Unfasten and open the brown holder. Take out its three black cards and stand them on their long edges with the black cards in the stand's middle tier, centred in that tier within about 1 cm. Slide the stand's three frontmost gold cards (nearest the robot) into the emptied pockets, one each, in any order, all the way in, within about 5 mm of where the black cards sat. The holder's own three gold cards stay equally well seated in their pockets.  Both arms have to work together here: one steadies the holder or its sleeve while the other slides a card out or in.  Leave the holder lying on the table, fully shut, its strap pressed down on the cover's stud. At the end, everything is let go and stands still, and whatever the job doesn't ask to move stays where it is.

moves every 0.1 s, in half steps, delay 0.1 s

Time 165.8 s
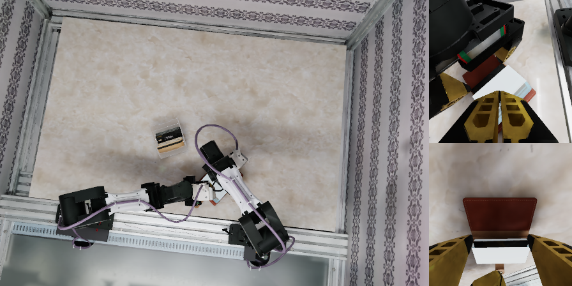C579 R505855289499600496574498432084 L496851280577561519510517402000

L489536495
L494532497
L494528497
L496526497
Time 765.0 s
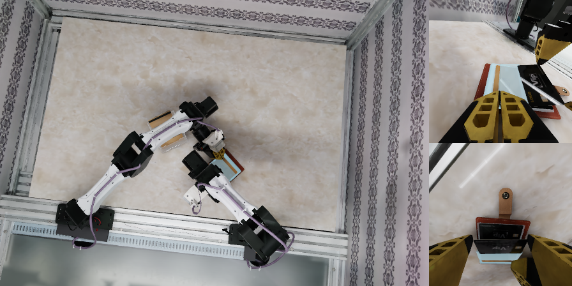C579 R495852281498600505427495568084 L507856306560539430430481431000

L490540503518502514500
L490540503518502514500
R504498503 L490540503518502514500
R504500503 L490540503516502514500
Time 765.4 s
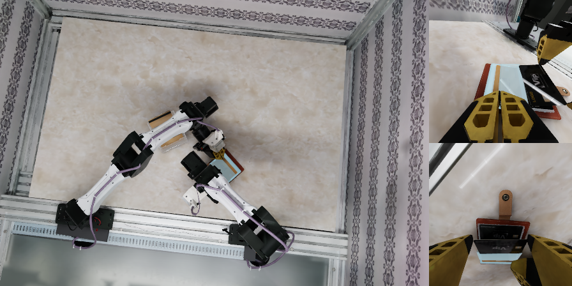C579 R494852281499600505427496569084 L507856306560539430430481431000

R504500503 L490540503518502514500
R504500503 L490540503518502514500
R498498498 L490540503516502514500
R493496493 L490540503518502514500
R489494489 L490540503518502514500
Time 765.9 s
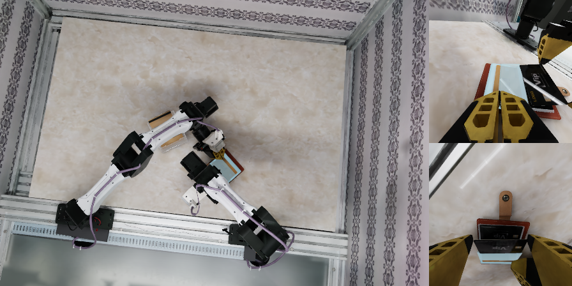C579 R494851280499600504428496569084 L507856306560539430430481431000

R487494490 L490540501516502514500
R489482495 L492532501516502514500
R492472499 L494522501516502514500
R497476504 L496512500516502514500
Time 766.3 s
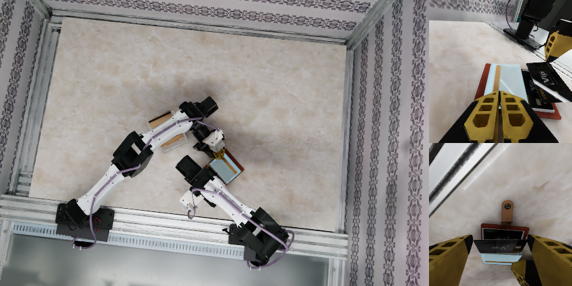C579 R492849277500600503427498569084 L507856306560539430430481431000

R499484508506500501500 L500504500516502514500
R503492508 L498490502516502514500
R501494510506500501500 L498480504516502512500
R497494512508500503500 L497472506513500510500
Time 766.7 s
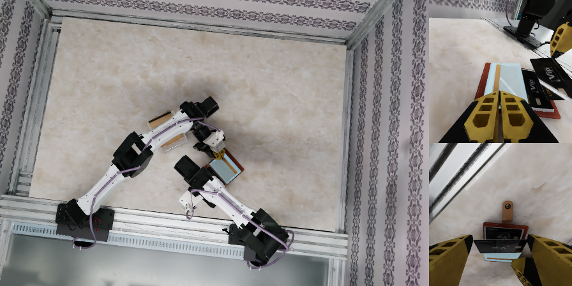C579 R492848277502600502428500569084 L507856306558542430430481431000

R495494513508500503500 L497464506509500507500
R497496512508500503500 L497460508507500505500
R497498510506500503500 L499454508506500503500
R497500510 L503450506
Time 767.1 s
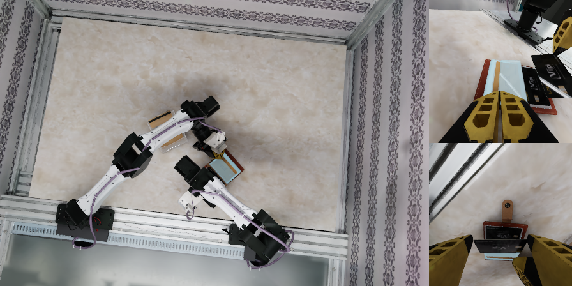C579 R492847277501600503428499569084 L506856307555549432431480430000

R497502508 L506444503499500494500
R497502506 L508442503499500490500
R497502506 L510446501499500488500
R498502504 L510450501499500488500
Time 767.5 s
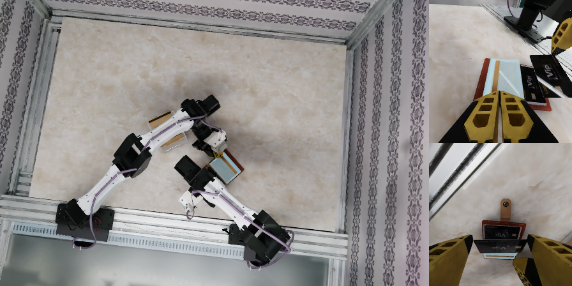C579 R492847278501600505428497569084 L505855307553552433431479430000

L512450501499500488500
L512450501499498488500
R502504498 L512450503498500486500
R502502498 L512452503498498486500
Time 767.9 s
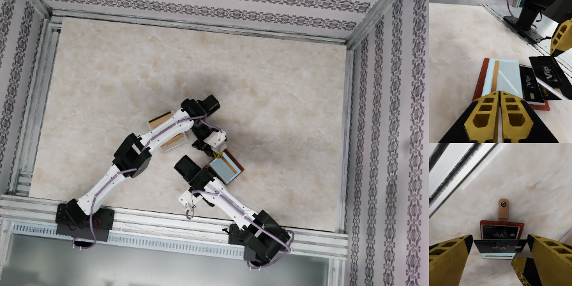C579 R491847278500600505428496569084 L505855307552552432431478430000

R502502496 L512452501498500486500
R502502496 L512458499499500488500
R502502498 L510460501499500490500
R504502498 L508466501501500492500
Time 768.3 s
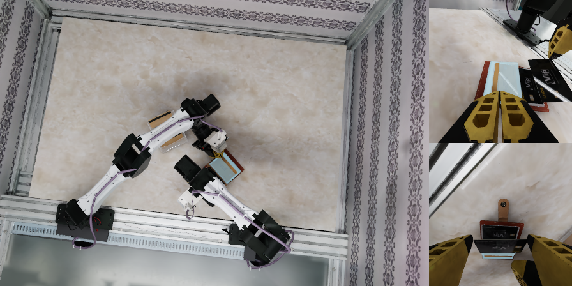C579 R491847278500600505428496569084 L506853307553550432431479431000

R504502498 L504474502501500494500
R502502498 L500482500
R502502498 L500484500
R502502498 L500486500
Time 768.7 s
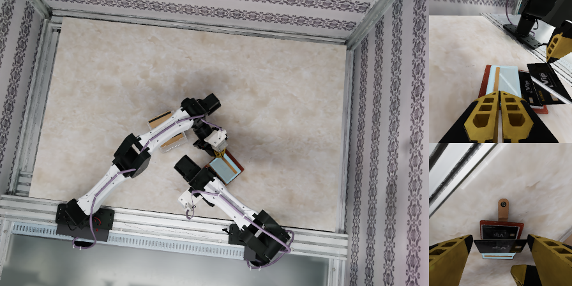C579 R491847278500600505428496569084 L507851307555548432431481431000

R502502498 L500490500
R502502498
R502502498 L498504498
L498506498
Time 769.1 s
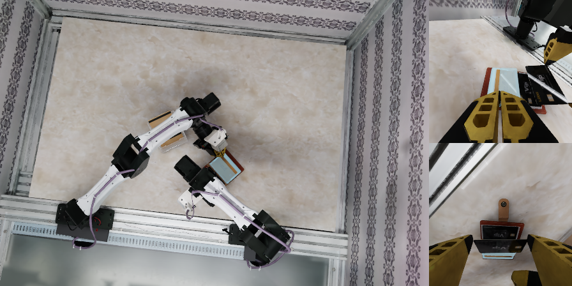C579 R491847278500600505428496569084 L507848307555548432430483430000

L498506498
L498506498
L498506498
L498504500
hold
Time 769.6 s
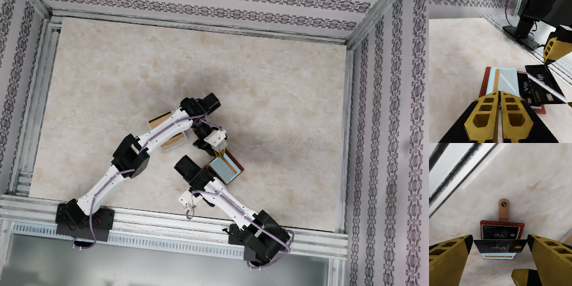C579 R491847278500600505428496569084 L507849307555548432430481431000

hold
hold
R500492500500508504500 L485476510502494500500
R500484502501518510500 L466454518504488498500
R500476504502526516500 L455434530506482497500
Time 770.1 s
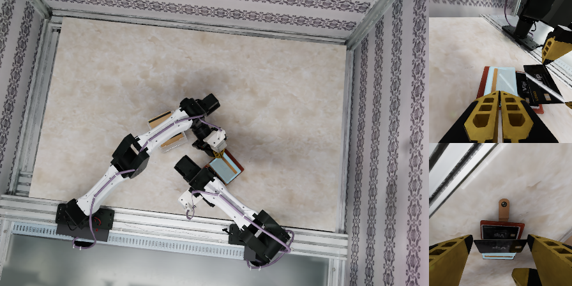C579 R492847278500600505428496569084 L505848306554548431431479431000

R498478504502524516500 L472444538507484493500
R495476505502528518500 L475450543507482493500
R490476503500530520500 L468462538504482498500
R491472505501534522500 L456460534502480502500
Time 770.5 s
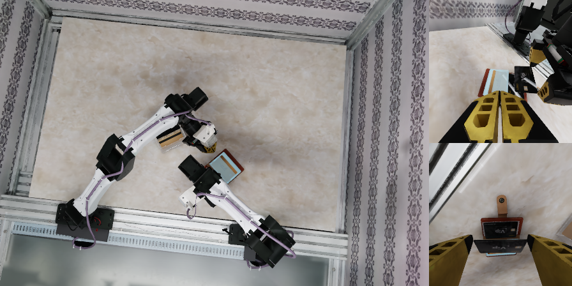C579 R493844279496600508435492576084 L498836310561549437436484425000

R487476508500528520500 L472466534504484500500
R487472508501530522500 L459474531506476497500
R487472508501534524500 L443494525506470499500
R487470510501534526500 L440504523506468499500
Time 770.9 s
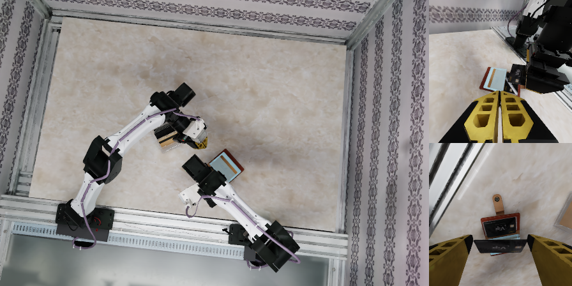C579 R493841279491599510446487583084 L490830311566549443443484420000

R483466512503538528500 L442496539513464494500
R481466512502540530500 L443496545517462492500
R481470512501536528500 L446504539514464496500
R476474519502538530500 L443502543514462496500
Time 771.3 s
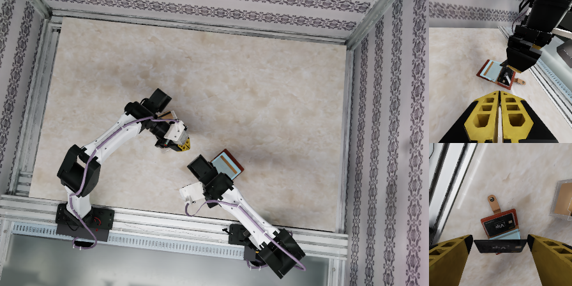C579 R494838279485598513461482590084 L476828311575549455457484411000

R469476524504540530500 L439502546516462496500
R469478526504536530500 L443504541514464496500
R465476530506538532500 L439502542514462496500
R464472533506542534500 L434504540514460496500
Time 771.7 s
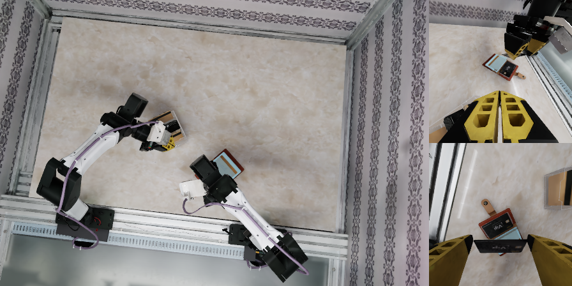C579 R493836281480597516477479595084 L464827313582549470473487405000

R465472530506538532500 L442508535512464499500
R464470535508540533500 L441512531514460498500
R462468537508544535500 L439522526514456498500
R466470532508536531500 L451522524512462499500
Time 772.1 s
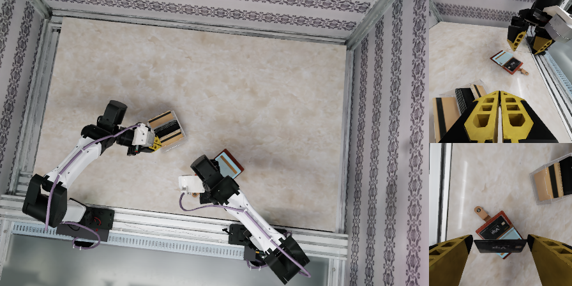C579 R491835283475594521496477597084 L452828312586548486490491401000

R466468536510538533500 L447518529514460498500
R465466541512542535500 L441516531516458496500
R468468538512536531500 L449518528514462498500
R467464542514540531500 L445514527514460498500
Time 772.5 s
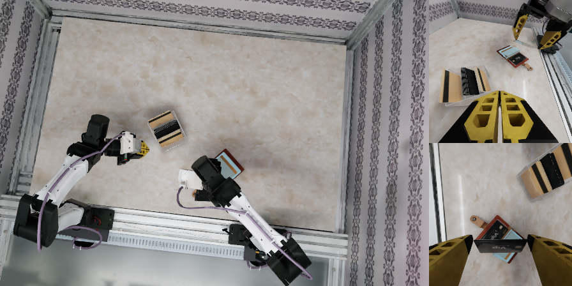C579 R489834285470592527515477596084 L442832310588548503508493401000

R465460545514542533500 L439514528516458498500
R469464540514536529500 L445516527514462498500
R469462542514536529500 L458534523512474501500
R465462545516538530500 L472554521510484501500
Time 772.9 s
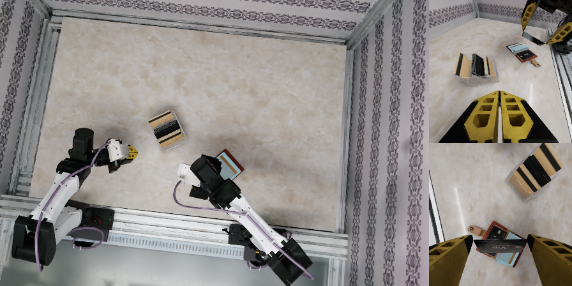C579 R486833288467589533532478592084 L432835308586546520524496403000

R463462545516538530500 L472574516506488501500
R455466558516544532500 L480554521508492501500
R444470571516550536500 L491520527512496501500
R435476582517554538500 L500494530518498498500
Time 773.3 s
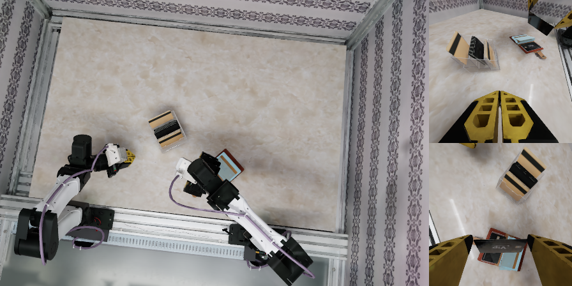C579 R483832291466585540548479585084 L428845306585548523529493405000

R432476587517556540500 L499494526514498498500
R430468589519558542500 L499498522510498499500
R427458593522560546500 L498500520508498499500
R427448593524556545500 L498500516506498499500
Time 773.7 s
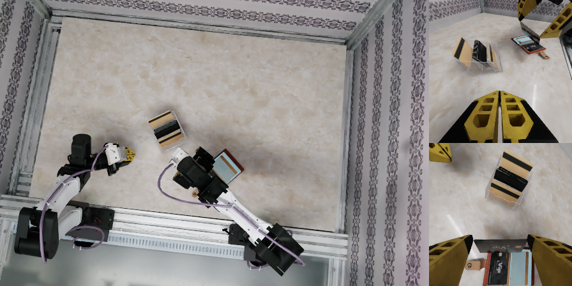C579 R477837298471582548568482571084 L428844308585546525530497404000

R428440589524552545500 L499498512
R435438580523546542500 L501498510
R449440563522534536500 L501500506
R454446556520530532500
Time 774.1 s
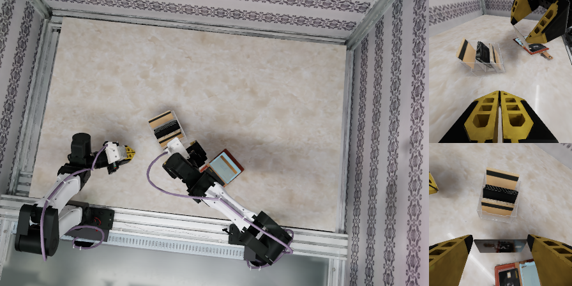C579 R470837306474578557583487555084 L428844310585545527530500405000

R458450551519526528500
R456454550517524528500
R455454548517522526500
R457454545517522526500
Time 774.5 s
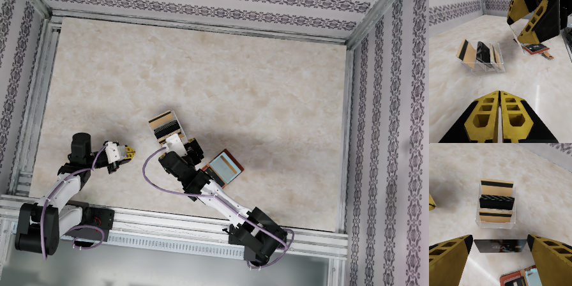C579 R468836310476575561588491546084 L428844310585545527530500405000

R457452545517520526500
R457454543517520526500
R462456539517516522500
R466456534517514520500
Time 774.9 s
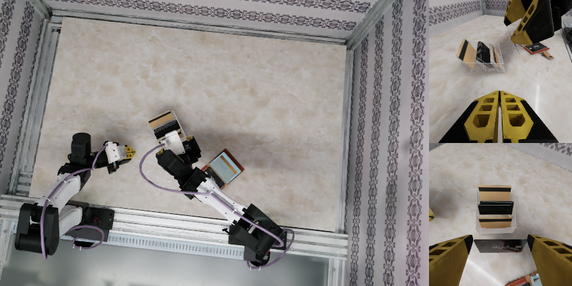C579 R466836312477573564591493541084 L428844310585545527530500405000

R469456530516510518500
R469456530516508518500
R469456528516508518500
R469458528514508518500
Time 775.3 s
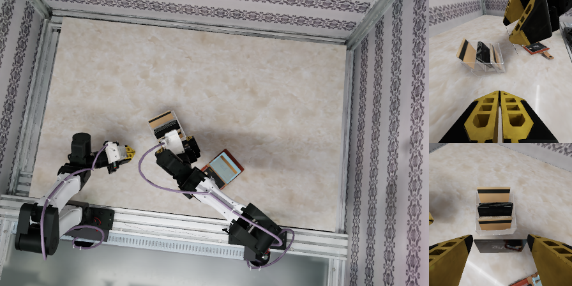C579 R465836313478573565592494538084 L428844310585545527530500405000

R473462525514506516500
R480474519510504513500
R489486509505502507500
R494494503
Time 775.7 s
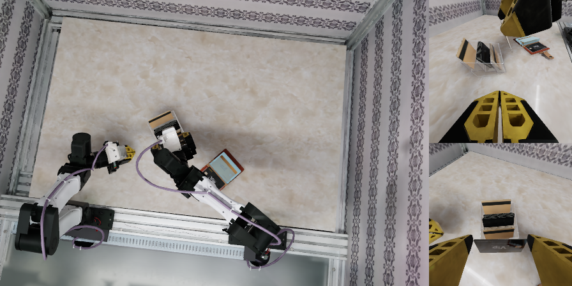C579 R462831316475567570593498536084 L428844310585545527530500405000

R498498500
hold
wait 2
R489500527502492500500
R480498549502488500500
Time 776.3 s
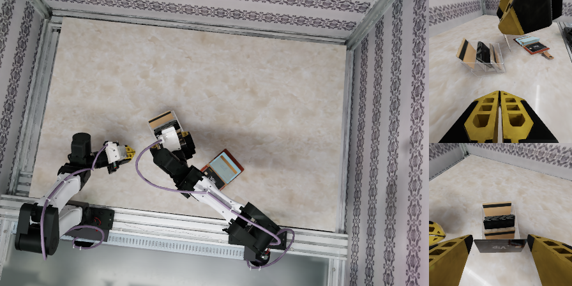C579 R461830317474566570594499535084 L428844310585545527530500405000

R471498564504482500500
R475502559504484502500
R475504545504484502500
R476504533504486502500
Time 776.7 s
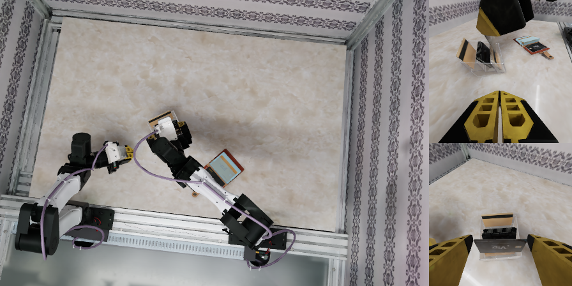C579 R458831325472565571593498538084 L428844310585545527530500405000

R481502524502488502500
R486504520504490503500
R490508517504492503500
R492514517504492502500
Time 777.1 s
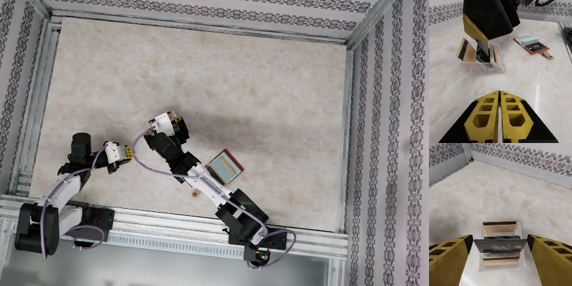C579 R455831329470563572592499540084 L428844310585545527530500405000

R497520510502492500500
R501524506502492500500
R504524500500494500500
R506528497500494500500
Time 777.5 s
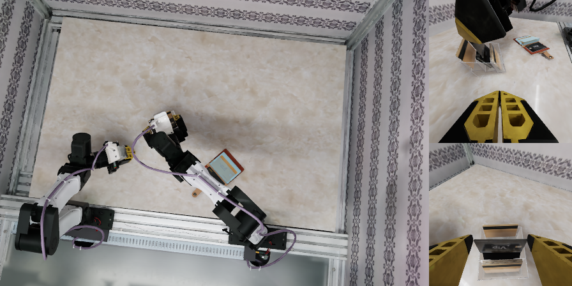C579 R454832331468560573591499540084 L428844310585545527530500405000

R509532493496494497500
R509534493496494497500
R509530493495494495500
R509530493495494495500
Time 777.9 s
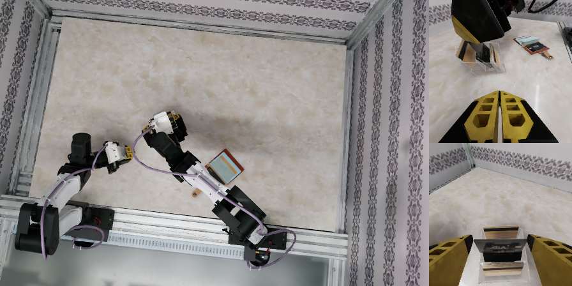C579 R453832331467558574591500541084 L428844310585545527530500405000

R509532493493494495500
R509528493493494495500
R506518497496496497500
R502506498
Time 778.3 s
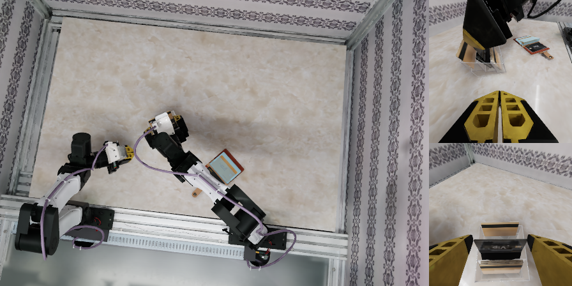C579 R454835331467561573591499542084 L428844310585545527530500405000

hold
hold
hold
hold
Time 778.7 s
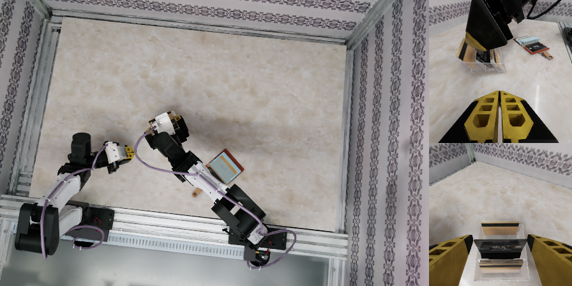C579 R454835330467561572590499543084 L428844310585545527530500405000

R504506498
R505512495496500498500
R505516493494500497500
R505516493494500497500
R507520491491502495500
R509526491489502495500
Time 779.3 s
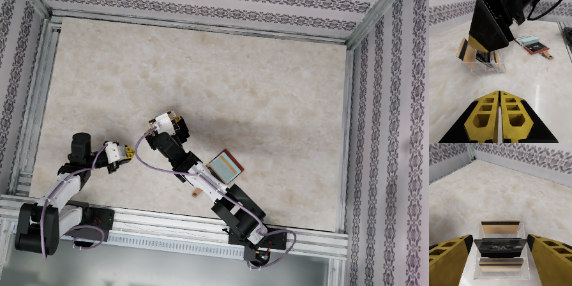C579 R455836330466562571590499543084 L428844310585545527530500405000

R509530489489502493500
R510532487487502493500
R510534487487502493500
R510534487487502493500
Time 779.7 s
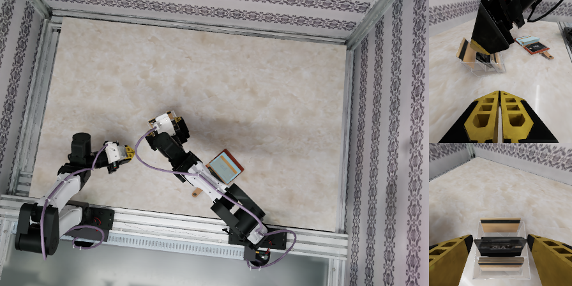C579 R455838329467563570590498544084 L428844310585545527530500405000

R510536487487502493500
R512540484485502494500
R512538484485502494500
R512536484485502494500
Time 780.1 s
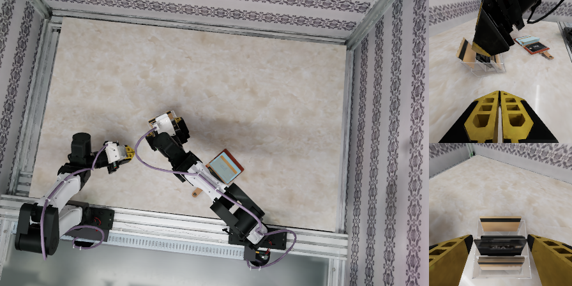C579 R455839329467564569590498544084 L428844310585545527530500405000

R510530487487502495500
R511526489489504495500
R511524491489504495500
R511524491489504495500
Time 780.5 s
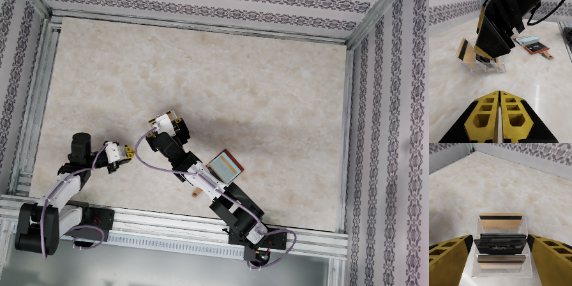C579 R455840329468566568590498544084 L428844310585545527530500405000

R509520491492502497500
R505508495
hold
hold
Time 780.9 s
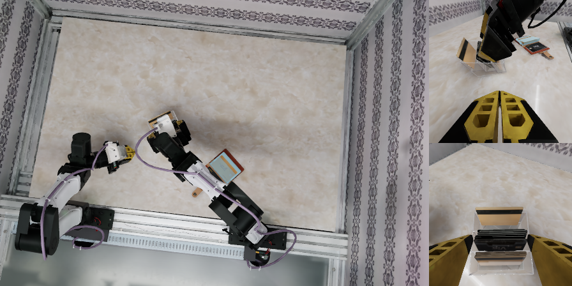C579 R456843328469569566590498543084 L428844310585545527530500405000

hold
R502500498500500500514
R502500500500500500509
R502498500500500500506
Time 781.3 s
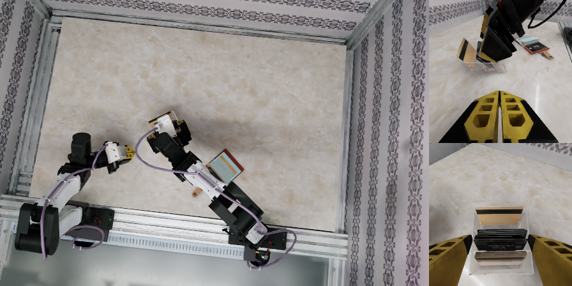C579 R456843327470569566590498543089 L428844310585545527530500405000

R498494502
R496492502
R496490502
R496492502
R496492502
R496492502
R496492502
R496492502
R496492502
R496492502
R496492502
R496492502
R496492502
R496492502
R496492502
R496492502
R498494502
R498494502
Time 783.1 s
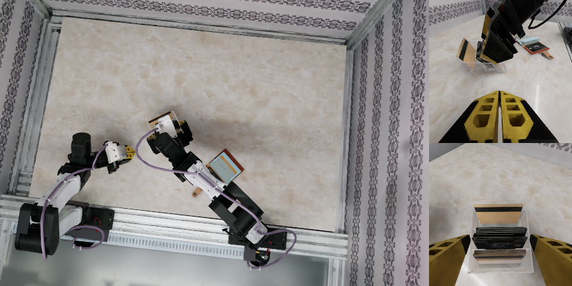C579 R457844327470570565590498543092 L428844310585545527530500405000

R498494502
R498496500
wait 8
R502488496496500498500
R505480487492500497500
R508480481478500488500
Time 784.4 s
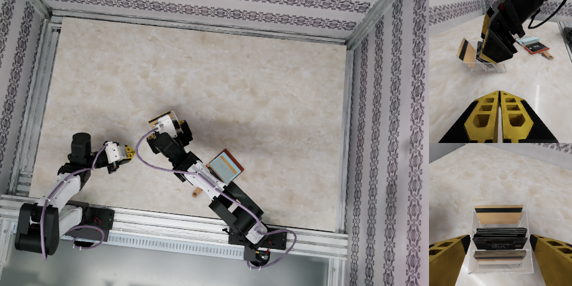C579 R456843327470569565590499543092 L428844310585545527530500405000

R511486476466500484500
R517498472457500477500
R525518461448500472500
R537536453442502467500
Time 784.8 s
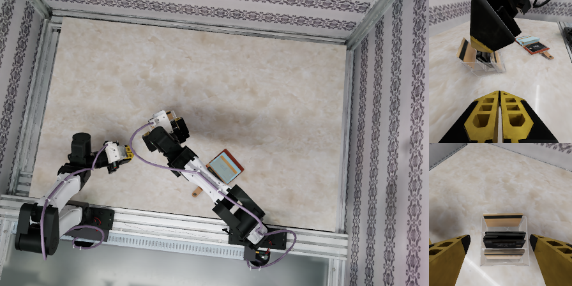C579 R454835327470575559590501544092 L428844310585545527530500405000

R543552453437502463500
R545574452433502460500
R546590450430502456500
R546590448430500456500
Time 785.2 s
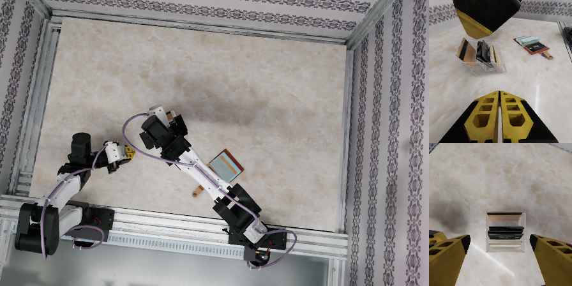C579 R454832327477587544590502544092 L428844310585545527530500405000

R546582446430500458500
R548572444430500458500
R550568444430500458500
R550562444443500465500
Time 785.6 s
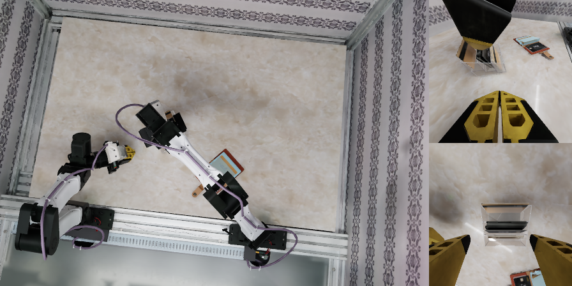C579 R454836327487597523590501544092 L428844310585545527530500405000

R549558442454500469500
R549550442465500474500
R539542457471500479500
R532540466476500483500
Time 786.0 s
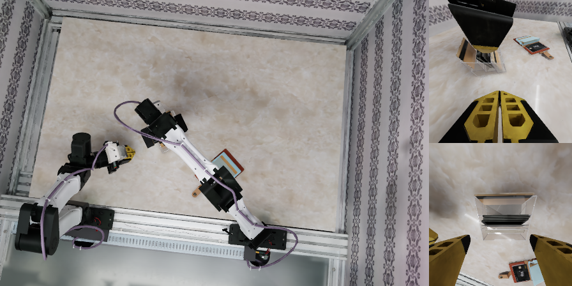C579 R456838324493599511590501544092 L428844310585545527530500405000

R530538468478500483500
R527534473482500484500
R523524477486500488500
R516510484491500491500
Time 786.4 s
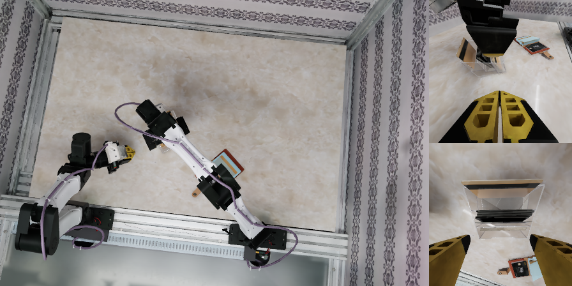C579 R458842322498600505590499544092 L428844310585545527530500405000

R511502491495500495500
R505500495
hold
hold
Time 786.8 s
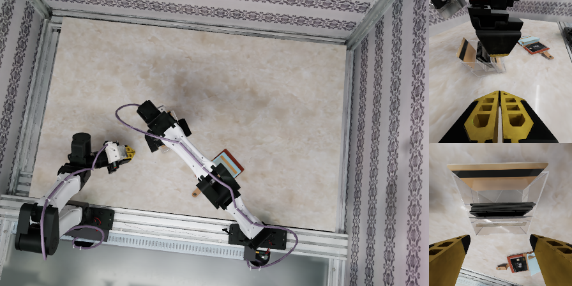C579 R460843320501600501590498544092 L428844310585545527530500405000

hold
hold
R500508502500498500495
R502516500500496500495
R504522500500496500492
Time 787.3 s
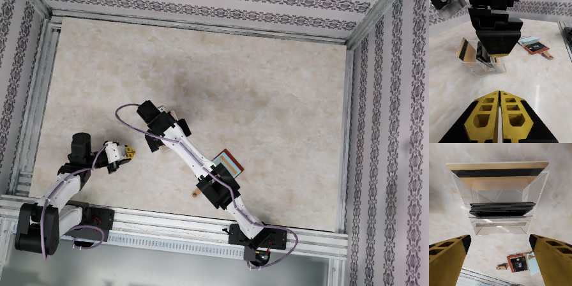C579 R460843320501600501590498544089 L428844310585545527530500405000

R506528499500494502492
R504526502502494502492
R498520504504496503492
R493514507507496505492
